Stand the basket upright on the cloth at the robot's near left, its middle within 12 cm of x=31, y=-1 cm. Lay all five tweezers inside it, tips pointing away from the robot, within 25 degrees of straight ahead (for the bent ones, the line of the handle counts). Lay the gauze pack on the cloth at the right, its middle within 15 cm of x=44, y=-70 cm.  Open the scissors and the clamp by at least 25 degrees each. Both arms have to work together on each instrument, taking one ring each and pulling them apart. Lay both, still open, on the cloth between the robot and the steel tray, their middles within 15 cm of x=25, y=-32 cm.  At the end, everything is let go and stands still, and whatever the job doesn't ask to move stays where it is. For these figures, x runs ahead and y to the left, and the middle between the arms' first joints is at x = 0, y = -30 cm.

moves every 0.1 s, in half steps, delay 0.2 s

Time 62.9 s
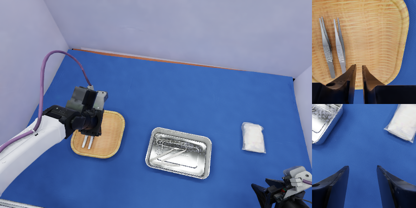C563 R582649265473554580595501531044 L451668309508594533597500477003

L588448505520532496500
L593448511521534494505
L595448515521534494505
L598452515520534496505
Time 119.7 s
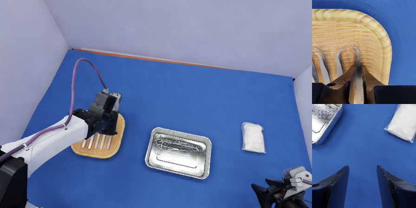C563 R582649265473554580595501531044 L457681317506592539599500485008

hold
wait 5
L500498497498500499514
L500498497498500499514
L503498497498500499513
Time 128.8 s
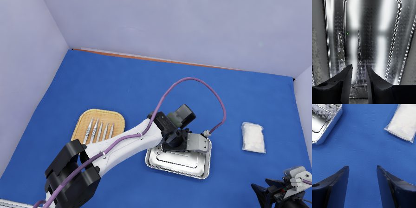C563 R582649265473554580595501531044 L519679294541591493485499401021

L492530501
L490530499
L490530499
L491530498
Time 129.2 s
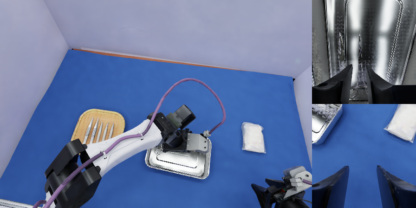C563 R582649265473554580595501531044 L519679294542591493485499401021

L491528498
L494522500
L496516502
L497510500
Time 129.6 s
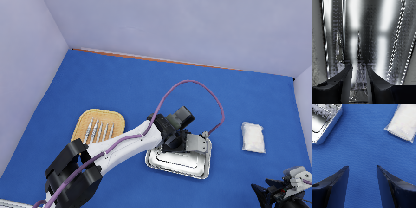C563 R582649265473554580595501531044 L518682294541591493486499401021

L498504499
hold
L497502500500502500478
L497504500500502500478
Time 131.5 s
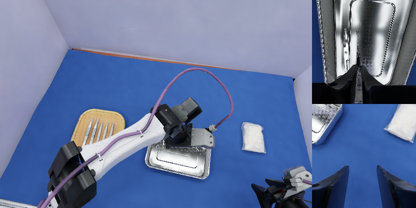C563 R582649265473554580595501531044 L519666290536593493491497401006

L501448403505462491494
L508464414506460490494
L513470424508456488494
L518468426509456484494
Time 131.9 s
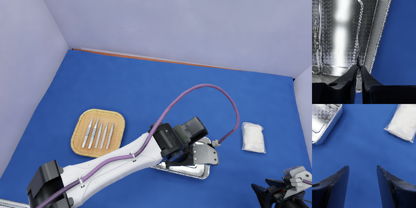C563 R582649265473554580595501531044 L517664275533594496501496400006

L521464426510456482494
L520472428510454482494
L523482430510454479494
L521480457508462481494
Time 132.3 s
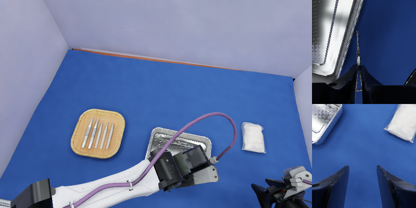C563 R582649265473554580595501531044 L516668260531595504519498402006

L521500476507472482494
L528508495507480480494
L526508501507486480494
L524512500507492482494
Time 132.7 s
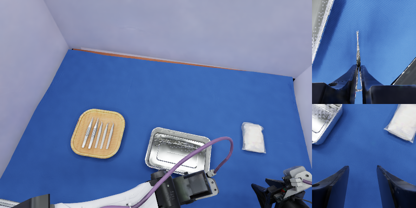C563 R582649265473554580595501531044 L516674254531595509530500405006

L531508500507494482494
L531510503506496484494
L529512503505496485494
L524512502505496488494
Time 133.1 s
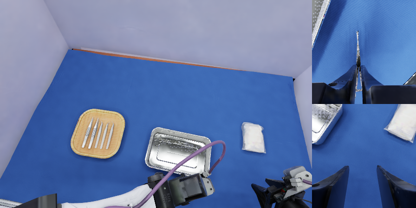C563 R582649265473554580595501531044 L516678254533594511531500405006

L521510503503496490494
L521504503503496490494
L521502503503498490494
L520502501503498490494
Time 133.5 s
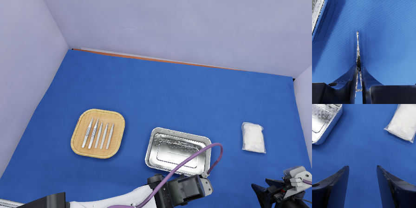C563 R582649265473554580595501531044 L516682254534593511532500405006

L517506502504498493494
L516504500502498494494
L513502500
L513502500
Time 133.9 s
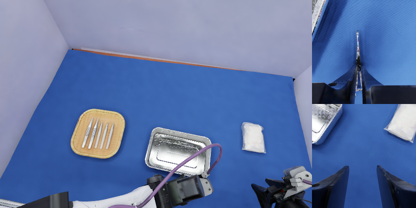C563 R582649265473554580595501531044 L517683254536593511532499405006

L513502500
L513502500
L513502500
L513502500
L513502500
L513502500
L513502500502498494516
L513502500501498496516
L513502500501498496515
L511502496
L511502496
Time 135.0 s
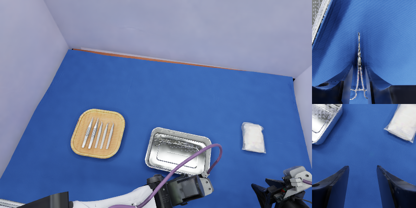C563 R582649265473554580595501531044 L518683255536592513532501405021

L510502495
L510502495
L507476495
L504448495
L501418498
L498390499
L504376517501504493500
L507372535502508491500
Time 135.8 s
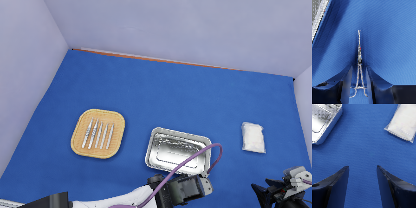C563 R582649265473554580595501531044 L517681255533593512533501405021

L505394559501516490500
L502420578501524493500
L497442587501530496500
L501452585501534496500
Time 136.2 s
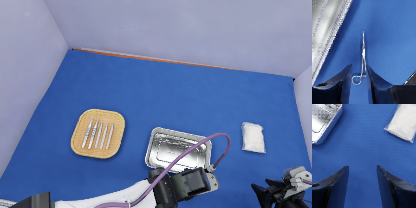C563 R582649265473554580595501531044 L518669263537592511528500404021

L508464580500538497500
L506470579498538499500
L503470579498538499500
L503466579500538497500
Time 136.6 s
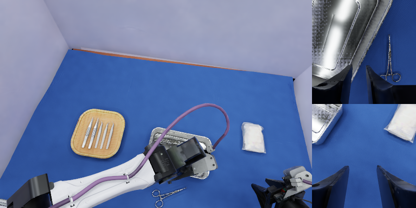C563 R582649265473554580595501531044 L518668276538592507518500402021

L503464579498540496500
L503464576498540496500
L501466548498532496500
L496472539497530497500
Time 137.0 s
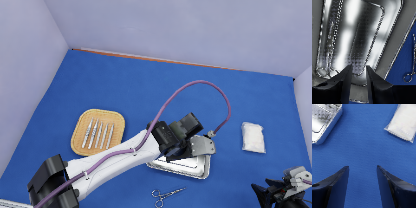C563 R582649265473554580595501531044 L520667292539592501503500400021

L495472530497528497500
L503470537498528496500
L502472525497522495500
L493480518497516497500
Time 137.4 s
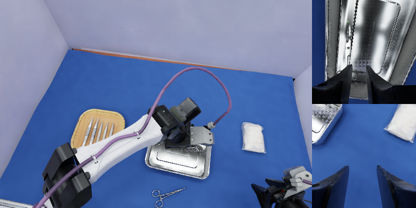C563 R582649265473554580595501531044 L520668298539592497492500400021

L493486508495512496500
L500488503497510495500
L503488503498508493500
L503488505498506493500
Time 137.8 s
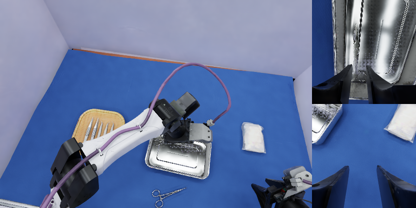C563 R582649265473554580595501531044 L519670300537593494488499401021

L503488508498504493500
L502494510498504493500
L503494508498504493500
L503488508501504493500
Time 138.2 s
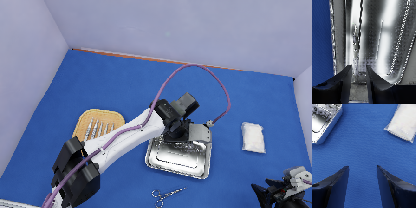C563 R582649265473554580595501531044 L519672300537593494487499401021

L505482504498504493500
L502482501498504493500
L500482500498504493500
L502480501498504493500
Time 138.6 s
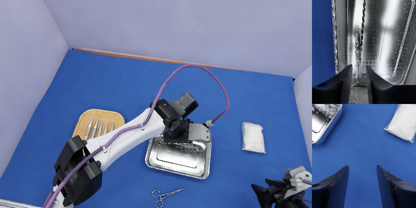C563 R582649265473554580595501531044 L519673301538592494486499401021

L500480500
L500480500
L501482498
L503482497
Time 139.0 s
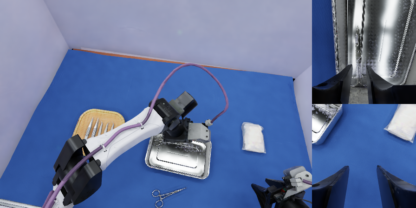C563 R582649265473554580595501531044 L519673301539592492485498401021

L501482498
L500484500
L500484500
L500484500
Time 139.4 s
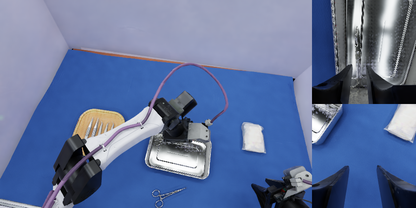C563 R582649265473554580595501531044 L519672301539592492485497401021

L502484501
L502488501
L502494501
hold
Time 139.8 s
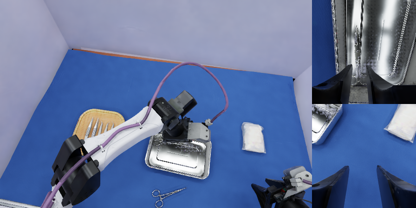C563 R582649265473554580595501531044 L519671301540591492485498401021

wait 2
L500516506502498501500
L498530509
L498542509
L498554509
L495560506
L495560506
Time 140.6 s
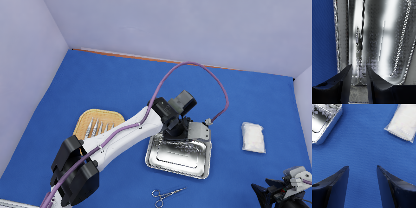C563 R582649265473554580595501531044 L519672301541591493485499401021

L496558507
L496550507
L495550506
L493556505
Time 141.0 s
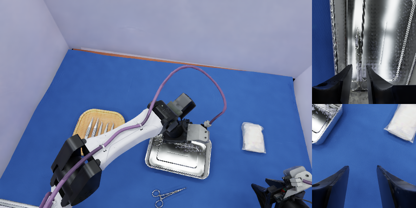C563 R582649265473554580595501531044 L519675302542591494485500401021

L490562502498498506500
L490564502498498506500
L490558502498498506500
L490556502496498507500
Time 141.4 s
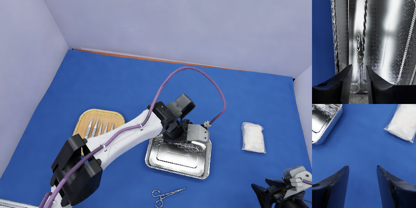C563 R582649265473554580595501531044 L520676302542590494485501401021

L490552502496498507500
L489550501496498507500
L489550501496498507500
L489550501496498507500
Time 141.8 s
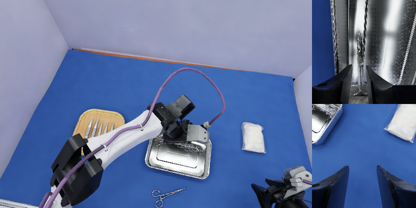C563 R582649265473554580595501531044 L520677302542590494485501401021

L489548501496498507500
L490540499496498507500
L493522499
L499502502
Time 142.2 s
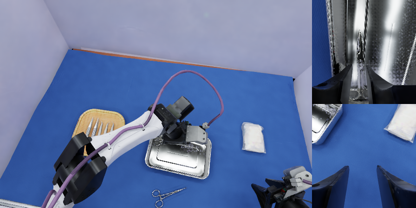C563 R582649265473554580595501531044 L519683302540591492485498401021

hold
L499500502
hold
L499500502502498501478
L499500502502498501478
L497500500502498501486
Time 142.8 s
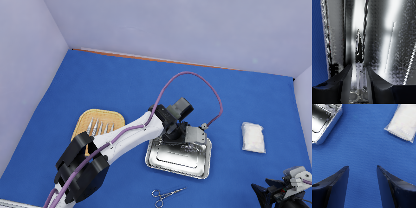C563 R582649265473554580595501531044 L519682302540591493485499401014

L497500500502498501490
L497500500502498501490
L497500500502500501490
L503486500
L508472499
L510448498
L511426499
L510392501
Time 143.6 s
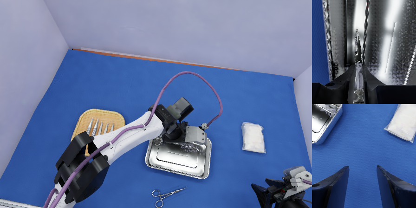C563 R582649265473554580595501531044 L518682302540592493486499401010

L508370497
L493358481497496500490
L477356462496492502490
L450398439493486505490
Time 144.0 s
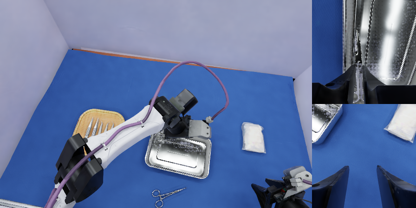C563 R582649265473554580595501531044 L521667305541591496487502401010

L435416423496482502490
L434430417500478497490
L446444425505478491490
L461458438509476487490
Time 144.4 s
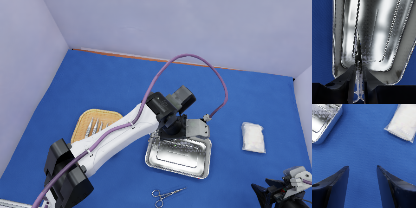C563 R582649265473554580595501531044 L510661295534594494495495400010

L463474445509476487490
L463476447509474487490
L466470450510474485490
L468466449510474485490
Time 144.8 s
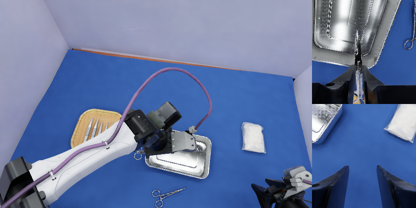C563 R582649265473554580595501531044 L498661283533594498508495400010

L466468447510474485490
L465472446509474487490
L460478445508474488490
L462494449508472488490
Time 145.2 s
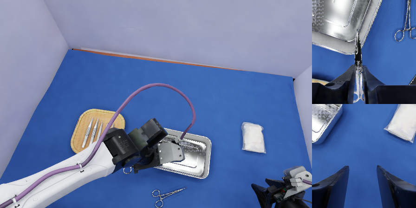C563 R582649265473554580595501531044 L490661274534594505520498402010

L464508450508472488490
L480506467506478490490
L497522485506486490490
L513534498508492488490
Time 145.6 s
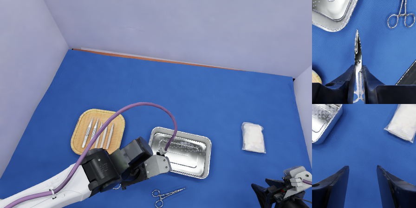C563 R582649265473554580595501531044 L481666265533594509531498405010

L513542498508496488490
L516542500506500490490
L526530507508500488490
L531524510508500488490
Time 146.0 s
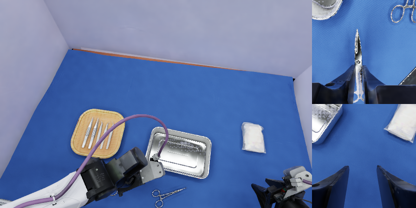C563 R582649265473554580595501531044 L479674264533594510533499406010

L526522507506502490490
L523516504505502491490
L523512504505502491490
L523508504504502493490
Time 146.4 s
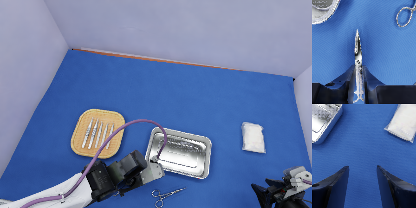C563 R582649265473554580595501531044 L480679264534593512534500406010

L520508504504502493490
L519508503504502493490
L517510502502502494490
L517504502502502494490
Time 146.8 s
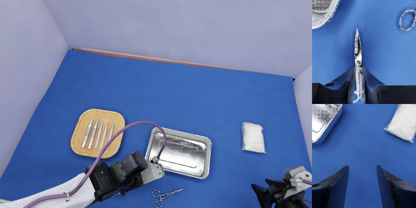C563 R582649265473554580595501531044 L480682265535593512534500406010

L517498502502502494490
L514496499
L511496499
L511496499
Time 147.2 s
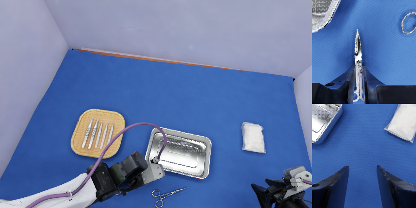C563 R582649265473554580595501531044 L481683265536592513534500406010

L510496498
L510496498
L510496498
L507496501
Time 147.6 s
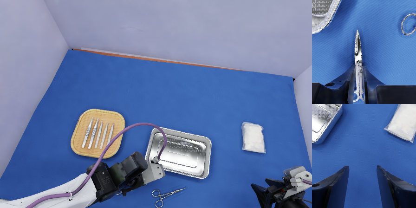C563 R582649265473554580595501531044 L482683265537592513533500406010

L506496502
L503496503
L503496503
L503496503
L503496503
L503496503
L503496503
L503496503
L503496503
L503496503
L503496503
L503496503
L503496503
L503498503
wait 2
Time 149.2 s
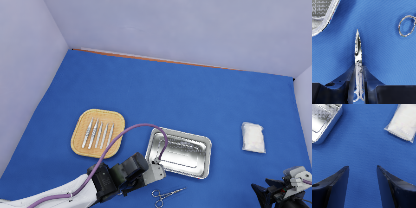C563 R582649265473554580595501531043 L482683265537592513533500406010

hold
L500500500500500500514
L500500500500500500514
L500500500500500500513
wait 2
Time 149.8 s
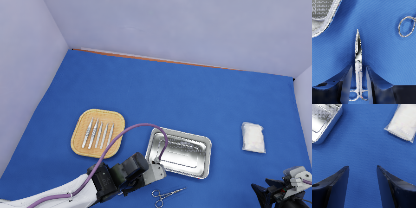C563 R582649265473554580595501531043 L483682265538592513533500406023

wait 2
R473490495 L498474499
R444478489 L498446499
R447480488 L498446499
R439500482496504502500 L487450497496490502500
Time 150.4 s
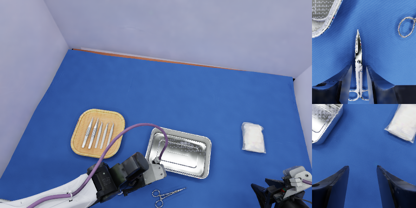C563 R579647265472553580594499533043 L483681265538592513533500406023

R442528479490510505500 L472466492492480506500
R426546476486510507500 L464484490485466511500
R423542479490514505500 L465488491482456511500
R464522493496520502500 L474492493487464510500
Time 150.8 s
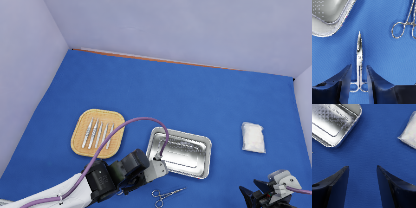C563 R563647261466553578592499540043 L483674265537592514540498408023

R470522501499524502500 L471496497487458510505
R472528505497528500500 L469500497485454511505
R473522503501522498500 L470502498487462510500
R463516503503522500500 L469502500487458510500
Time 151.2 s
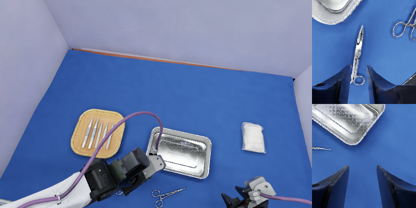C563 R555650258467555577592500540043 L482673265533593515554495416027

R468510510507530501500 L469506500485456511500
R447510507507524501500 L464506498481448513500
R435512505507524501500 L464508498481446513500
R443508511507530501500 L462510499480442514505
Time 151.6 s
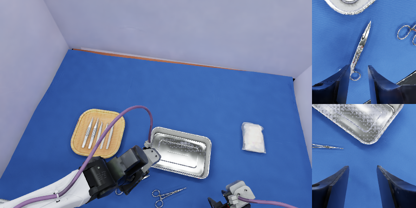C563 R543654255463556574590501544043 L480672266528595515569491428028

R441504513510532503500 L461510496480442514505
R437496515513532506500 L461510496479442516506
R432486515515530510500 L460508495479442516500
R423478516517526514500 L460508495479442516500
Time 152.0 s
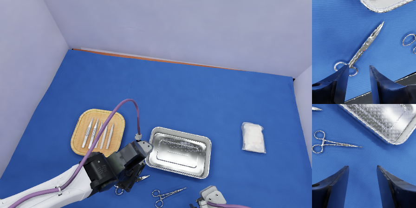C563 R531660251468561572590497543043 L478673267521597514585489449033

R413468518518524518500 L458508493480442517500
R409466517518522518500 L460508492480442517500
R406466514517520520500 L460508492479442516500
R406472511516520519500 L458508490479442516506
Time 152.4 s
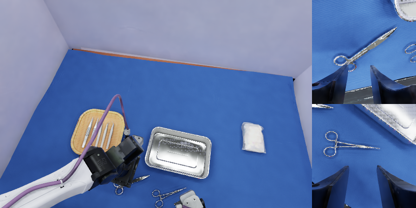C563 R519663249472562573592495540043 L475673268514599510596489474035

R406476509515518516500 L458508490479442516506
R404480510514516515500 L459506489479444516506
R406484511514516515500 L461506487476444516500
R408488518512514513500 L462506486476444516500
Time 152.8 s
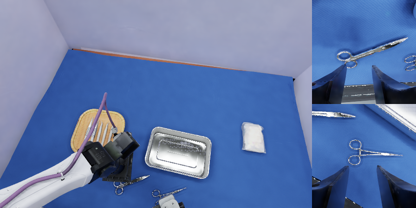C563 R505664248472560575592496538043 L472674269508600506600492501041

R408494521514514512500 L463506484474444515500
R407498528512512510500 L470504480480458511500
R409502533512512510500 L477502480484474510500
R437492528512510510500 L483500480486486507500
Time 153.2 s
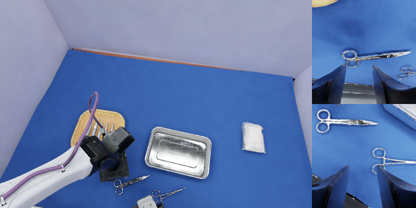C563 R491667248473560576593496536043 L469675270502600500596498526042

R443492530512510510500 L483500480488492505500
R450490531512510510500 L484502481489496507500
R444494534512510508500 L484502481489496507500
R461492530510510506500 L486502483490498505500
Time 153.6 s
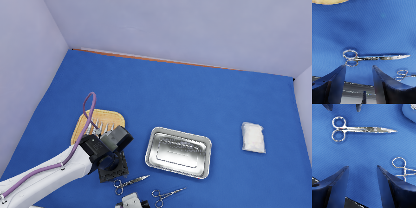C563 R482670250472559576593498536043 L468675270502600499595498531042

R470490529512510505500 L489502488493498505500
R474488528512508505500 L492500493
R472488529512508505500 L495502496
R477490527512508505500
